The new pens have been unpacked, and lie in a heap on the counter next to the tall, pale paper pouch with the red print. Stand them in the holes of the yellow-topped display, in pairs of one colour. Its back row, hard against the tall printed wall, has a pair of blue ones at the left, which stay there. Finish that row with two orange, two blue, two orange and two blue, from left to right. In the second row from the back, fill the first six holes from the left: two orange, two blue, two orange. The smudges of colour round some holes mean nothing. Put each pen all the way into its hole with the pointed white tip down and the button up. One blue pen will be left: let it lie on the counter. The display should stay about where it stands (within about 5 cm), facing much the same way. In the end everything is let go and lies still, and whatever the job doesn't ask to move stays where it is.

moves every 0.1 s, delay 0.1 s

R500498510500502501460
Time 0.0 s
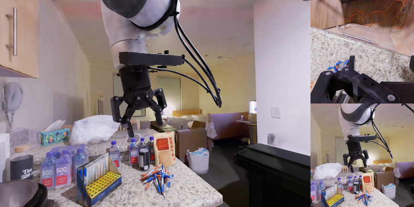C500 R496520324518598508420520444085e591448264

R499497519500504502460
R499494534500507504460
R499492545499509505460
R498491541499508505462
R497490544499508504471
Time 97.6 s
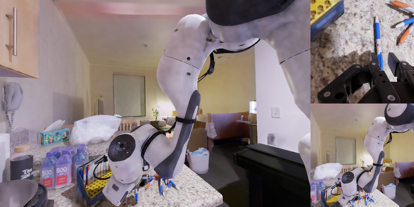C500 R477593377494575566597489521024e547455306

R511495493499500510500
R509493495499502506500
R506493495499502504500
R506493496499502503500
R506494496499502503500
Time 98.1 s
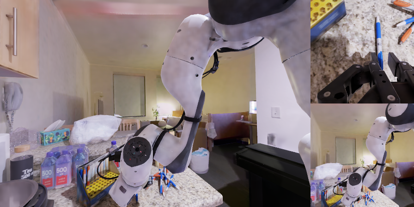C500 R478593376486574566597498523024e549454306

R506494497
R505496498
R503497499
hold
hold
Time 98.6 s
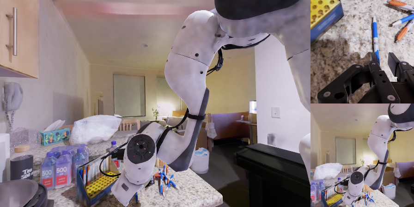C500 R480591375486574566598500521024e551453305

R498502499
R498502500
R499502500
R499502501
R499502501
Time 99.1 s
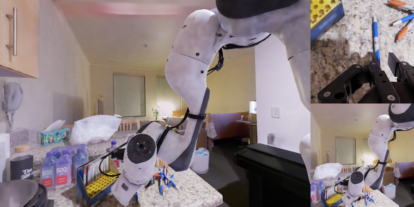C500 R480591375485574565598500521024e551453305

R499502501
R499502501
R499502501
R499511503
R499518504500499499500
R498518504
R496519505
R494518506
R494514506
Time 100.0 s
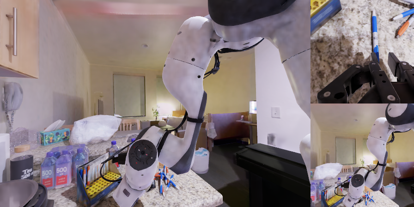C500 R481596374486575565598500522024e548454307

R494512506
R495511506
R495508506
R495508506
R495507506
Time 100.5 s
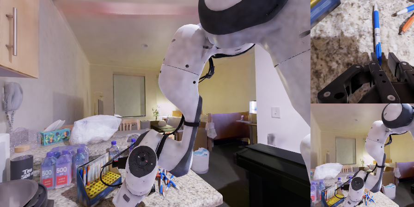C500 R481600375486575564598500522024e545456309

R495507506
R496506506
R496506506
R496505505
R496503505
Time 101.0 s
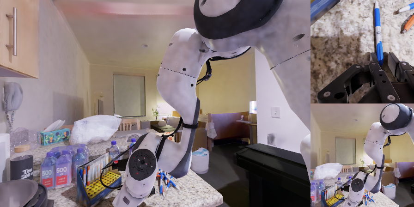C500 R480602375486575564598500522024e544457310

R497503505
R497503504
R497503504
R497503504
R498503504
R499503503
R500503502
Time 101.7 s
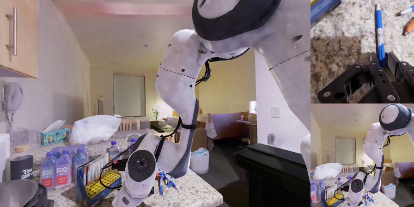C500 R479602376485574565597500522024e543458310

R500503501
R501503500
R501503500
R501503500
R501503500
R501503500
R501503500
R501503500
R501503500
R501503500500500500477
R501504500500500500477
R501503500500500500480
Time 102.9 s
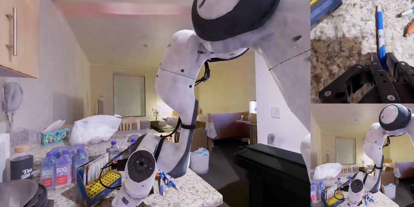C500 R479602377485574566597500522015e543458311

R502499498499500500490
R502494497499500500492
R502490497499500500492
R502479497499500500492
R503469497
R507452498498502502492
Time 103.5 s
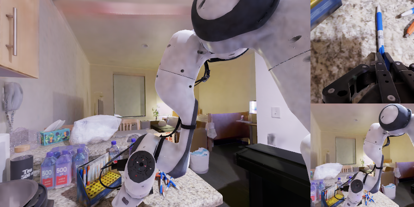C500 R479602377485574566597500522008e543458311

R512437498497503504492
R525426500494508510492
R537421502493511514492
R534437498494508512492
R538440497493510513492
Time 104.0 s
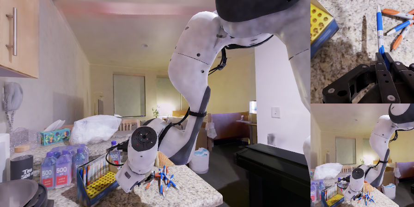C500 R483586381486575564599508513008e555451305

R540442496492512515492
R543439498490514517492
R545434500490515519492
R534447496493510515492
R520462489496504510492
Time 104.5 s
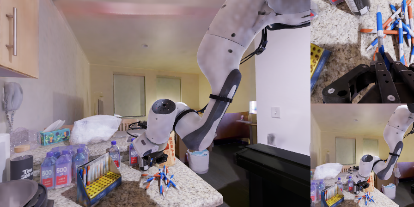C500 R495571386485579560597523494008e571446297

R508478484498500506492
R501487484498498504492
R500490487499498504492
R498489489499498504492
R499489491500498503492
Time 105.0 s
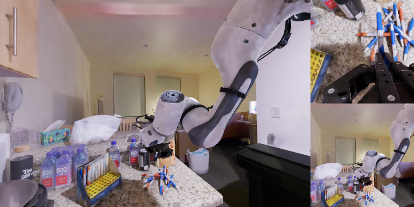C500 R500564385483580558595529488008e579445291

R500490494
R501493497
R500497498
hold
R498502500
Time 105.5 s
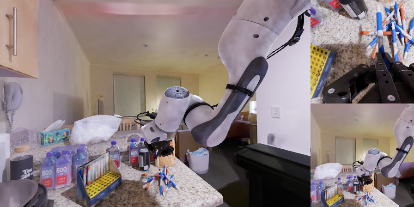C500 R501561383480579558594531490008e583445288

R498503501
R499502502
R499502502
R499502502
R499502502
R499502502
R499502502
R499501503
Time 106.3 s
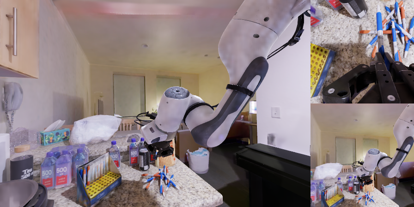C500 R501561383480579558594531490008e583445288

R499500503
R498499503
R499499502
hold
hold
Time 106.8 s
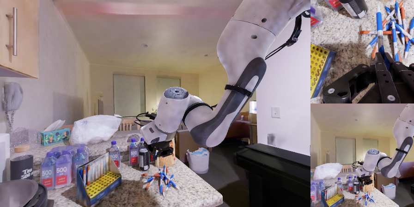C500 R500562383480579558595531490008e582445289

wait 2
R490498497496504503492
R480497493493508505492
R467495490489511507492
R460495489487513507492
R470497492490510504492
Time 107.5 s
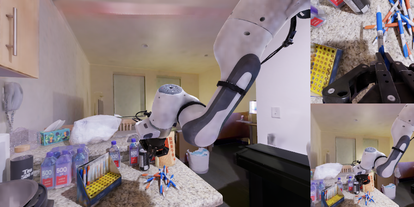C500 R494560381479582553590537478008e581445290

R469497494490511504492
R468497495488513505492
R464496495486515507492
R460495496485516508492
R462495497486517509492
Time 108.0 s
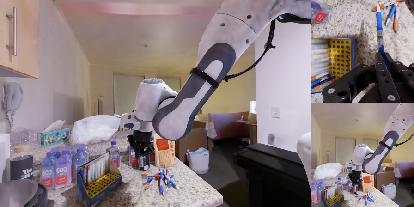C500 R479558377478588542580541456008e576445292

R464496499486517510492
R467496501486517511492
R470496502486518512492
R473495502487517512492
R475494502487517513492
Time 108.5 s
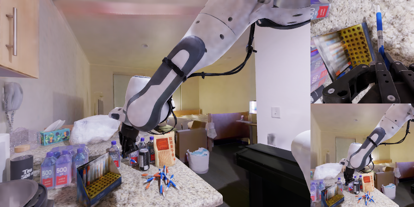C500 R465556375472591531560542432008e569446295

R477494503487517514492
R479494504488516516492
R481494506488515517492
R483495507489515517492
R485495508489514516492
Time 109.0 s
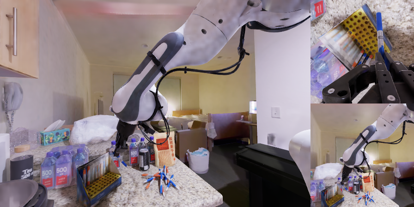C500 R457554375460589522534537414008e565447296

R485495509489514516492
R485496510488513517492
R484497512488513517492
R482499514488512517492
R480500515488512517492
